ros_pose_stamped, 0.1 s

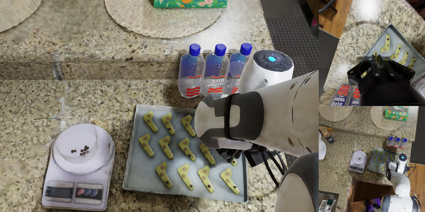R 416 -171 29, 0 0 -100, -13 99 0, 19. Camera 90 180 812, 55 -24 -80, -37 -93 2
pose: {position: {x: 0.4159, y: -0.1707, z: 0.0294}, orientation: {x: 0.065, y: -0.998, z: -0.002, w: 0.000}}
gripper: {position: 0.0190}

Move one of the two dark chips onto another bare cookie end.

pose: {position: {x: 0.4180, y: -0.1713, z: 0.0286}, orientation: {x: 0.065, y: -0.997, z: -0.003, w: -0.045}}
gripper: {position: 0.0127}
